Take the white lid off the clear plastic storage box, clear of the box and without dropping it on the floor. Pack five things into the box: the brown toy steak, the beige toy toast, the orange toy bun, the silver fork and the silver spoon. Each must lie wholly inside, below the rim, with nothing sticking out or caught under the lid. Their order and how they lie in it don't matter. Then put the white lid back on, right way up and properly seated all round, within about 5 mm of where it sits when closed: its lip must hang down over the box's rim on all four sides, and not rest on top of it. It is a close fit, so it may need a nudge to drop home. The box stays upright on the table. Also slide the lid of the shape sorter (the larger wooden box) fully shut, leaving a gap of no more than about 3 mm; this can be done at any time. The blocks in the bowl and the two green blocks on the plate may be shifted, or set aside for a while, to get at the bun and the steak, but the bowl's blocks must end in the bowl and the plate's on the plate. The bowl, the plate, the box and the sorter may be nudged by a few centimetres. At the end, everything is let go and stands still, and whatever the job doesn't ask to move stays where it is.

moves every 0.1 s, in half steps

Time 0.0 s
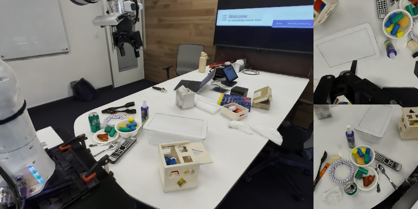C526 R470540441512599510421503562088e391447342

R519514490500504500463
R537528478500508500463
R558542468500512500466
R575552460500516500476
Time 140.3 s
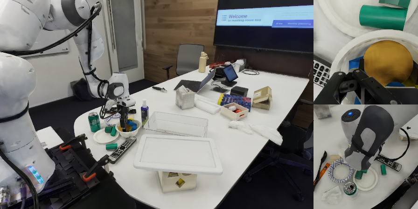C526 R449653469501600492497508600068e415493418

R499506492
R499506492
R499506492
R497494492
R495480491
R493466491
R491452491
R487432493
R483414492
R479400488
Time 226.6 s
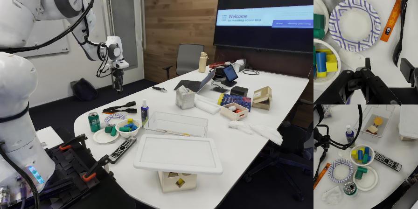C526 R436610515500600500501500600051e410486415

R517478395502502502500
R524480388
R518482407
R518480405
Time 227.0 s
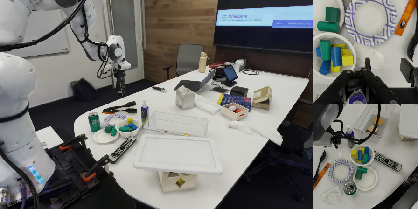C526 R442609502500600499502501600051e412478409

R516478401
R521478392
R514480409
R514480405506500501500
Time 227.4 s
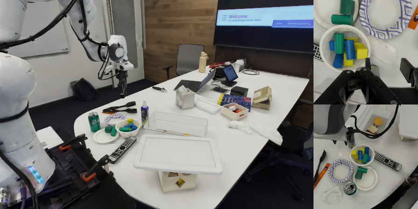C526 R447607492500600498503502600051e413472403

R514480403
R519480391
R514480409
R514480407504500498500
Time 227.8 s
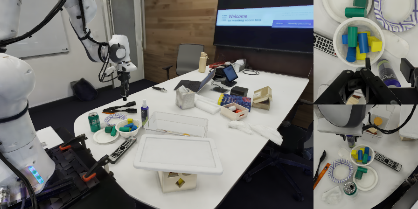C526 R452607482499600499503501600051e414468398

R514478405
R517480395504500498500
R511482411
R514482409
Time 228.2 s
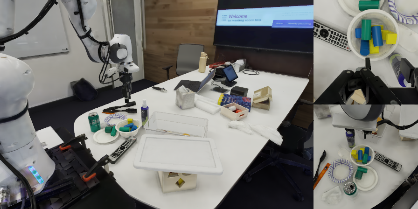C526 R457605470500600499505501600051e415463392

R514480405
R519480395504500500500
R511482413
R511482411
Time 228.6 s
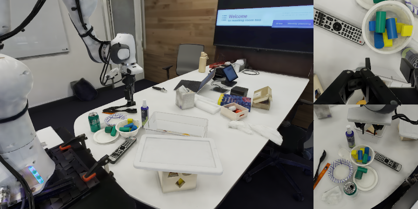C526 R462603459499600498505502600051e416460387

R512482409
R515482399
R507484414506500499500
R509484412506500497500
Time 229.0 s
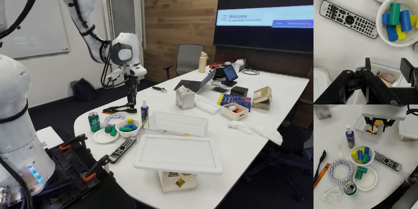C526 R467602448499600499506501600051e417457381

R510484408506500497500
R514484401
R507484416
R509484414
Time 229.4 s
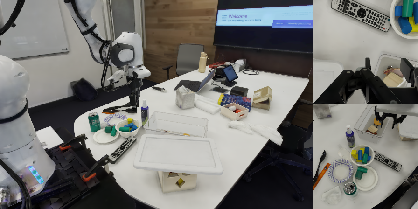C526 R472601438499600499508501600051e417455375

R509484410
R514484401
R507486418
R509486414502498496500
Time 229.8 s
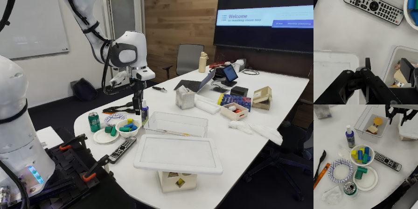C526 R477600427498600500508500600051e417453370

R509486412
R514486403
R506488420
R507486418
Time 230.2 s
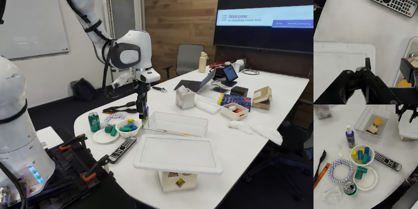C526 R483598416498600500509500600051e417452365

R507486414
R512486405
R504490422502496496500
R504488420
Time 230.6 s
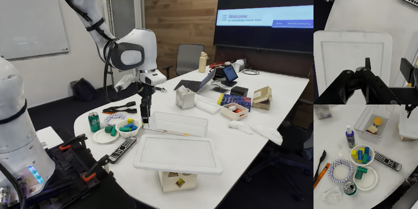C526 R488597405499600500510500600051e417451361

R504488420
R507488410502498498500
R500490426
R500490424
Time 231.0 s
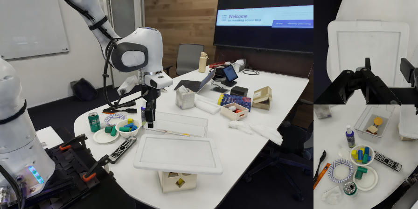C526 R493595394499600501511499599051e417450357

R500490422
R505490412
R495492429
R498490427
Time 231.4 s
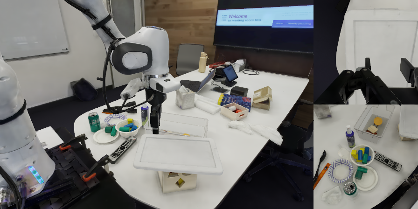C526 R498595384500600501511499599051e418450354

R495490433
R497490435500496500500
R496490439
R493490453
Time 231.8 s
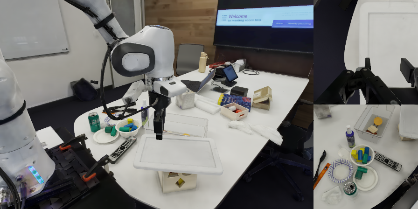C526 R502594374500600501512499599051e418450352

R490492463
R489494471
R487494474
R486496476
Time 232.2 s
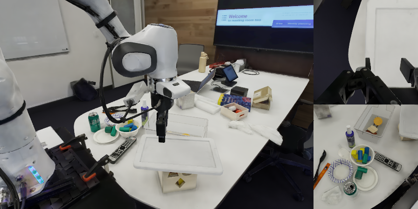C526 R504593370500600501512499599051e418450351

R484496476
R484496476
R484496478
R484498482
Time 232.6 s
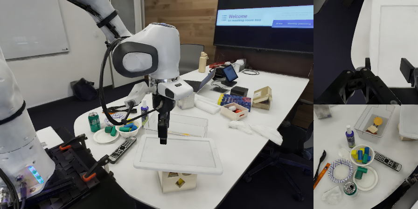C526 R505592367501600501512499599051e418450350

R481498488
R479500492
R479500494
R478500496
R478500496
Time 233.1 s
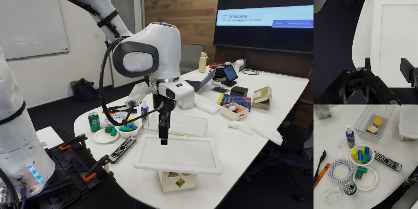C526 R505592366500600501511499599051e418450350

R478500496
R478500496
R480500498
R484498502
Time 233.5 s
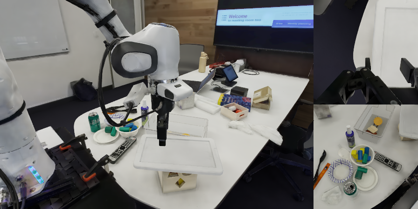C526 R503592365500600500510500600051e417450349

R490498503
R496498504
hold
hold
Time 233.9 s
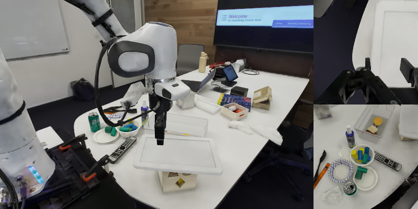C526 R502592366500600501509499600051e416449348

R504502500
R504504500
R504504500
R504504500
R504504500
R504504498
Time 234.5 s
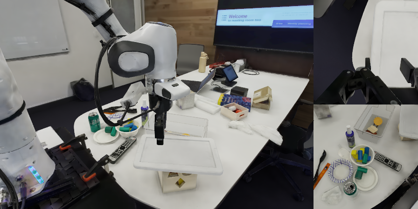C526 R502592366500600501509499600051e416449348

R504504498
R504504498
R504502498
R504502498
R504502500
R504500500
hold
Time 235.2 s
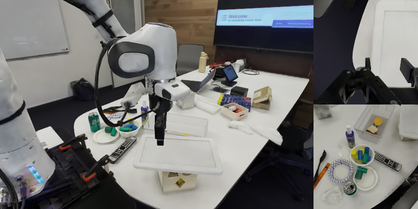C526 R502592366500600501510499600051e417449349

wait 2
R514522499
R526544499
R539570496
R547588495498500502500
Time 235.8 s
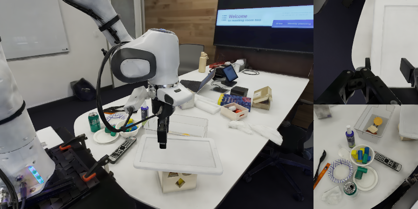C526 R505597366501600502511498599051e421451353

R553596493
R541574492
R543574492
R547574495
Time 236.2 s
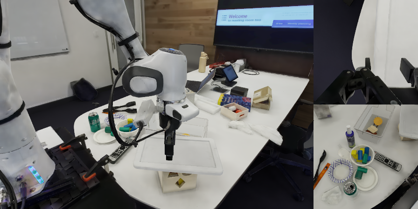C526 R510609365500600500512500599051e433458363

R549572495
R543568494
R537564496
R526556499
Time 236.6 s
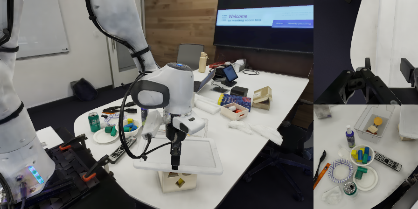C526 R515618364499600499511501599051e442464367

R518550500
R514534501
R510518501
R510504501
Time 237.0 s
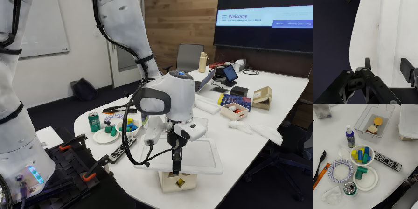C526 R516623364499600499511501599051e447468369

R500500500500500500500
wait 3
R502500500502500500500
R506498499504498498500
R506498499
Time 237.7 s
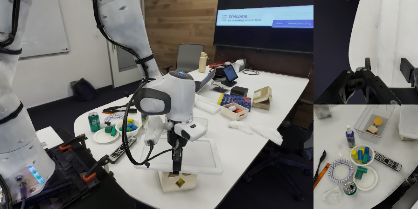C526 R516624364499600499511501599051e447468368

R506498499
R504498498502498498460
R504498498502498498460
R502500498502498498460
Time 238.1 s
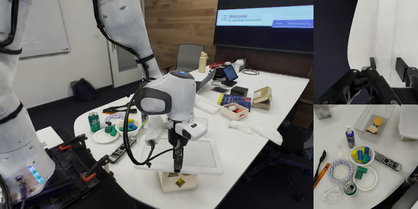C526 R517623365500600500511500599033e447468368

R498502496502500500463
R496504496502500500473
R496504498502500500477
R496504498502500500477
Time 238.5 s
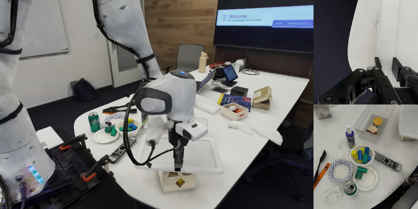C526 R517623364500600500511500599024e447468367

R496504498502500500478
R496504498
R496504498
R496504498
R496504498
R496488498
R496474498
R496456498
R494438497
R492440501
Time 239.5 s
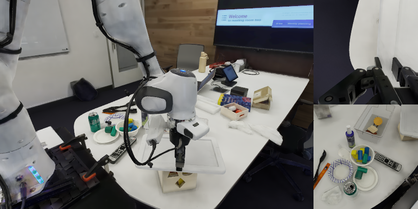C526 R519621363501600500511500599023e446467367

R487450507
R481464508
R479474506
R481478504
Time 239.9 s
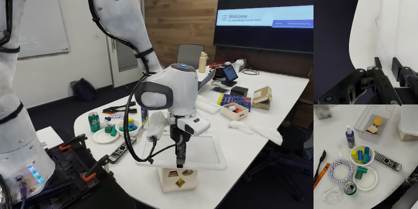C526 R519618363502600501510499599023e444465366

R481480504
R485480505
R489484505
R496490504
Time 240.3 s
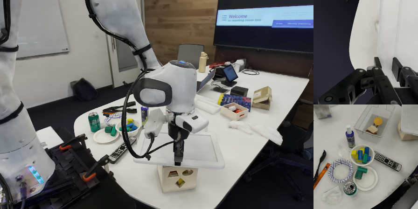C526 R517615364500600501511499599024e442463366

R498496500
hold
R502504498
R502504500
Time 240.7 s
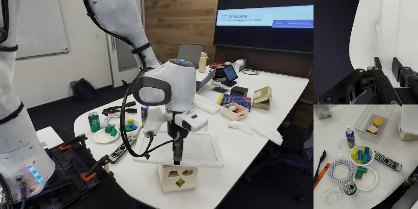C526 R516615364500600501511499599024e441462365

R504504500
R504504500
R504504500
R504504500
R504504500
R504504500
R504504500
R504504500
R504504500
R504504500
R504502500
R504502500
hold
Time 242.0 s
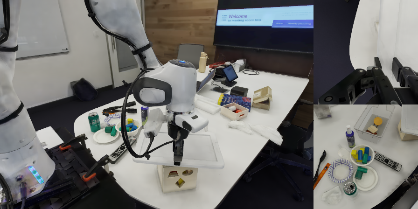C526 R516615364500600501511499599024e441463365

hold
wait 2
R499500524
R501500548500504500490
R500500574500506498490
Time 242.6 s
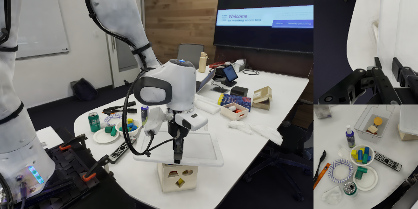C526 R517615366500600501511499599024e441463366

R499500590502508498490
R498500592502508498490
R501502591502510498490
R501502589502512498490
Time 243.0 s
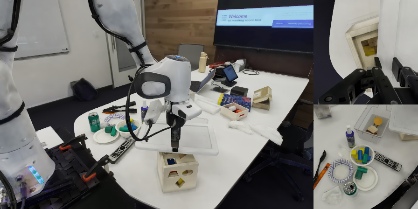C526 R516615382501600502515498599024e440464372

R503502591502512500490
R500502593502512500490
R500502595502512500490
R500502595502512500490
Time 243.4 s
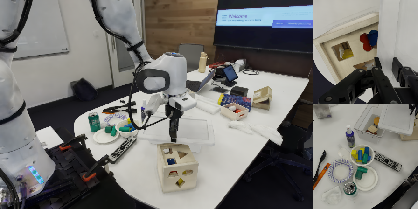C526 R516615397503600503520497598024e438465377

R498504594502512500490
R500504595502512502490
R500504595502510502490
R500504595502510502490
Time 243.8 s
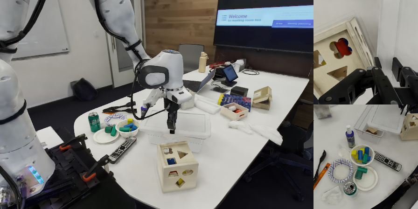C526 R516615412504600503524496597024e437468383

R500504595502512500490
R500504595502512500490
R502532579502510502490
R502558561502508502490
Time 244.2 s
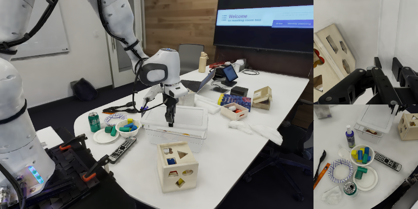C526 R516616426505600504528495596024e436471389

R504564537502506504490
R506568517502506502490
R511562509
R514542505
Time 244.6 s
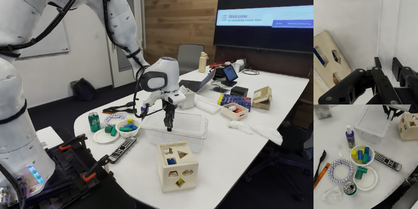C526 R515626429504600503529496596024e440477394

R514536503
R514530503
R512522503
R510514503
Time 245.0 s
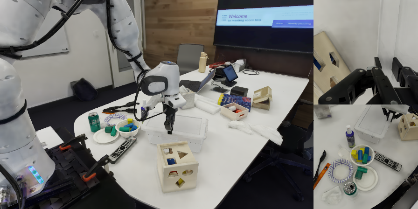C526 R515629429504600503530496595024e441480395

R508512503
R508512501
R506512501
R512514499
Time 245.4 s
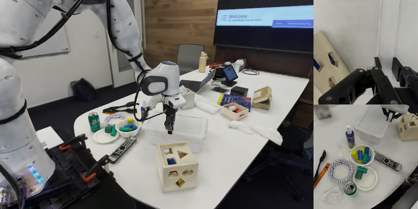C526 R516630429504600504531495595024e442480395

R517514496
R517510494
R517510494502498502490
R515512494500498504490
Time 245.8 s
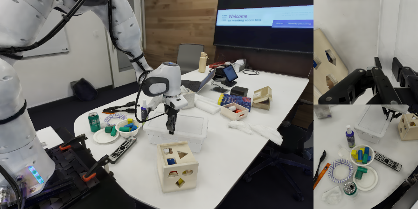C526 R518630429505600505531494595024e443481394

R511514495499498506490
R508514499499498506490
R506508503499498506490
R504508504499500506490
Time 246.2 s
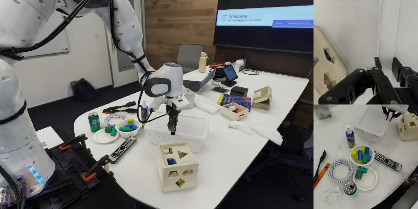C526 R519631429504600505531494595024e444482394

R503508506499500506490
R501508506497500508490
R499508506493500507490
R498508504491500507490
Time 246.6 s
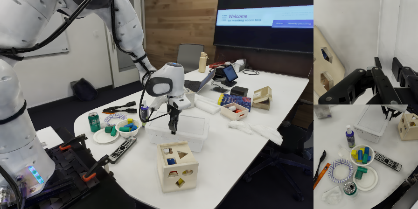C526 R520631431503600505531494595024e445483395

R498508502487500507490
R496508500487500507490
R496508500489500505490
R496508498492500503521
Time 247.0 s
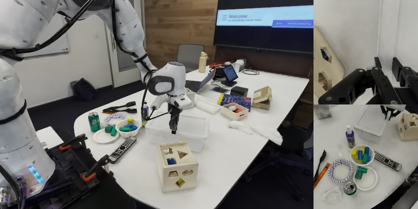C526 R520631432501600503531497595024e444484396

R494508495492500503521
R495508493492500503521
R495506493492500503513
R495504493494500503500
